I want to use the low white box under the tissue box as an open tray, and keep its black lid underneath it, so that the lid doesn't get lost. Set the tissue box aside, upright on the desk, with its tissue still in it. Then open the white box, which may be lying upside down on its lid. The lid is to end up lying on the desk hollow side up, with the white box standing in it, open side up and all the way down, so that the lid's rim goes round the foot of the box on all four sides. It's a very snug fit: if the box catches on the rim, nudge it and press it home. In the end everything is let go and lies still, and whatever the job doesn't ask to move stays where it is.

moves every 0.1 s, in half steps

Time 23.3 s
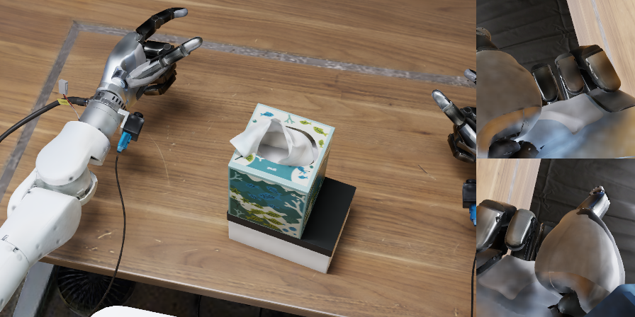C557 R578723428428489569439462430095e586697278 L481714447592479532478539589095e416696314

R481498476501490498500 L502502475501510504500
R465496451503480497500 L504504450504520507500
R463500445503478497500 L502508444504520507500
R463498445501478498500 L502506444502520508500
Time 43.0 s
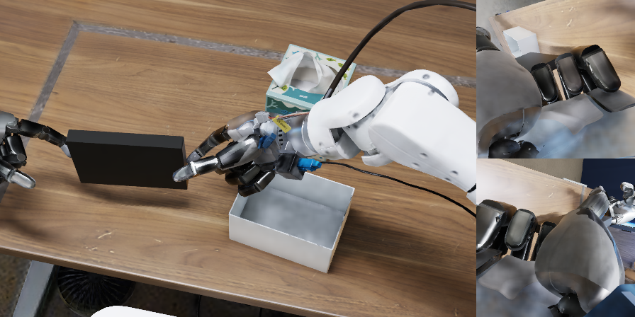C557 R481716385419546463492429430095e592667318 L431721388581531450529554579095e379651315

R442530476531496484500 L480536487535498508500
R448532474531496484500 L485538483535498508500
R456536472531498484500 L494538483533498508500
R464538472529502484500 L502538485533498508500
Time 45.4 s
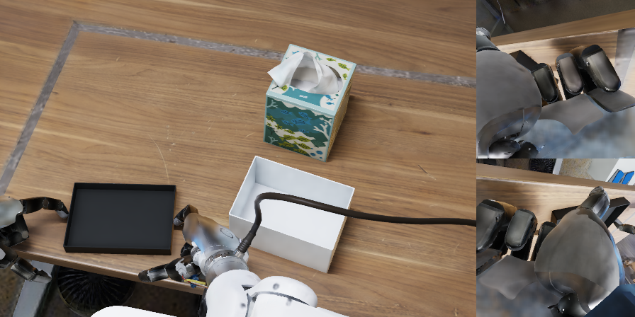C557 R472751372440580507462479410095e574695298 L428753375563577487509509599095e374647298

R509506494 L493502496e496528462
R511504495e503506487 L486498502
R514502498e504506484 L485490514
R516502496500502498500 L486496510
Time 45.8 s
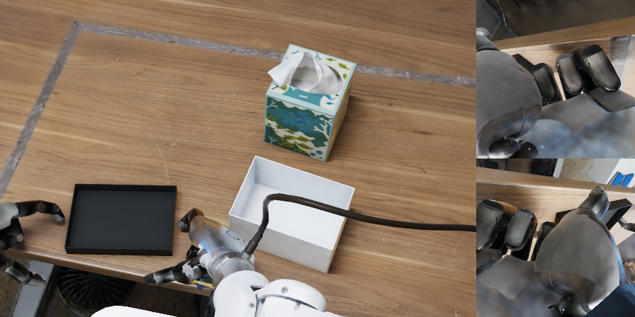C557 R474752372440580506462478410095e576695296 L426753374563577486509510599095e373651293

R516502498 L485498506e500528469
R513500501 L488500503e501534463
R507500502 L493492512
L498488515
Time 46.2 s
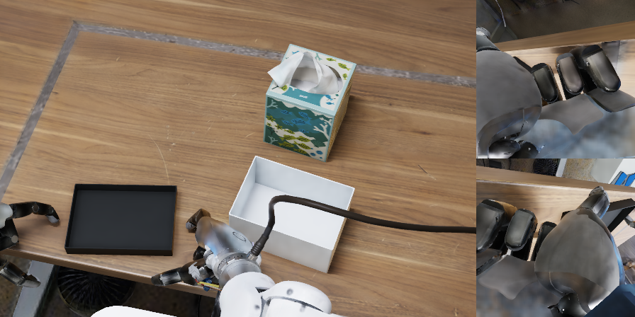C557 R476752372441580507461479410095e577695295 L424754374563577486509510599095e374655289

L500494508
L500498502
L500498502
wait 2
R498474499504496501500 L499488504500498498500
R497448497510494499500 L497478505497498495500
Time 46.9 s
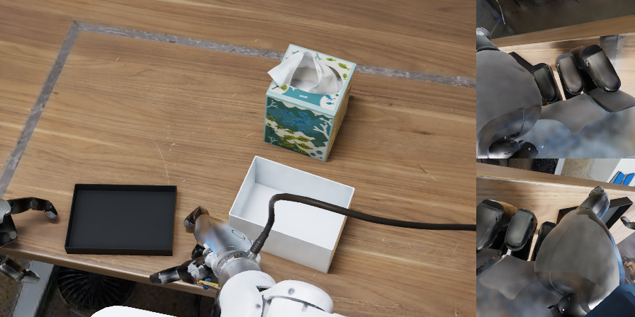C557 R476748372440580508463481409095e578694296 L424752375564576487508511599095e373655289

R501434498512492499500 L498472507497500495500e500512485
R500432494509490502500 L496472507497502495500e503520481
R520436497504486509500 L504464516498500492500
R535436499498484517500 L510458524498500490500
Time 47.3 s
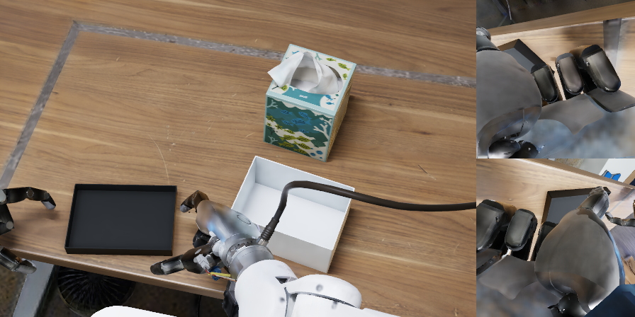C557 R478736370436577505471482406095e587689297 L424746376568572484509513599095e374657287

R541444506498488515500 L512468514496504493500
R542448504498488515500 L521476509494504493500e504516501
R555458496494488516500 L530478511492504494500e506522499
R566462502494490516500 L535474516492504492500
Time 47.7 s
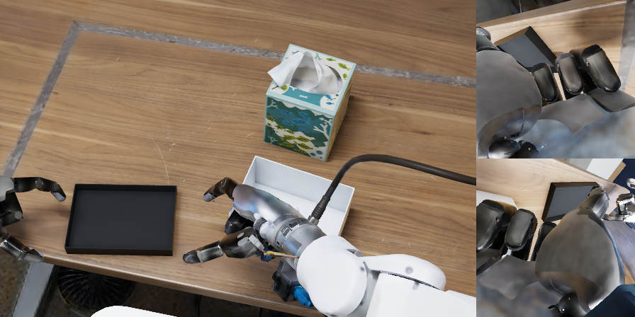C557 R488727370428569496482476405095e604677293 L429741378571567478513518597095e374659288

R564466500494490516500 L540474521494506493500
R570474499493492512500 L542488512491506496500
R572478498490494511500 L545490507491506496500e508520508
R572482498490494511500 L547492507491506496500e510524506
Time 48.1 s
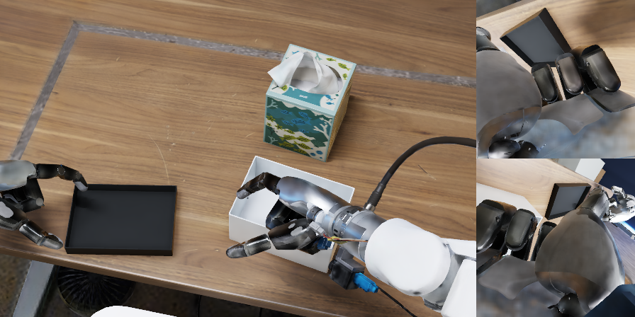C557 R502722368422561486491468406095e617665284 L437738380572563471518524595095e375660291

R576488499492496510500 L549488512490504494500
R579492501492496510500 L549488514491504496500
R576494497490498511500 L550494508489506497500
R578496497490498509500 L551494506489506497500
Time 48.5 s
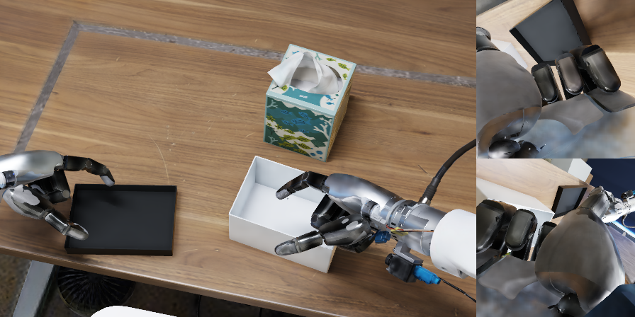C557 R516719367418553480498461408095e622656276 L446736382573558464521530593095e377663295

R578500497490498509500 L551494508489506497500e512524515
R580502496490500511500 L553496505487504497500e515528517
R580506496490500511500 L554496509487504497500
R581510494490500509500e504492474 L556494508487504497500
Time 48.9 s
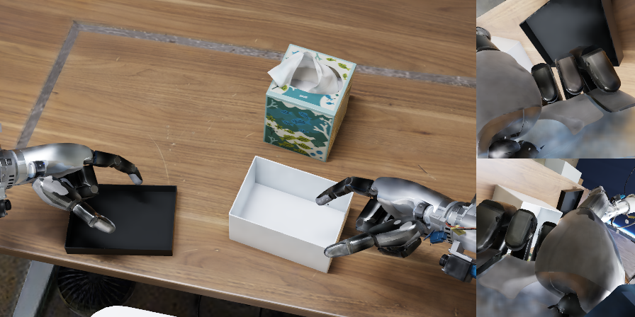C557 R531719365415545474504455411095e625650271 L456736383573553457525539589095e380668299

R579516494488502509500e501500479 L562496507487504497500
R579524494488504511500 L566500506485504498500
R573526494488504511500 L563500505485504498500
R559542495486504512500 L566504506483504496500
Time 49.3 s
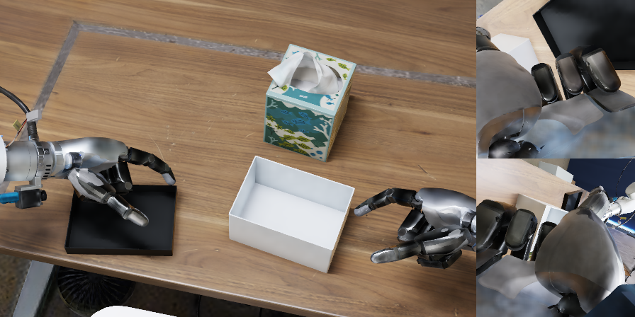C557 R544723364411535471507449415095e624652269 L468736385572547449527548583095e384672304

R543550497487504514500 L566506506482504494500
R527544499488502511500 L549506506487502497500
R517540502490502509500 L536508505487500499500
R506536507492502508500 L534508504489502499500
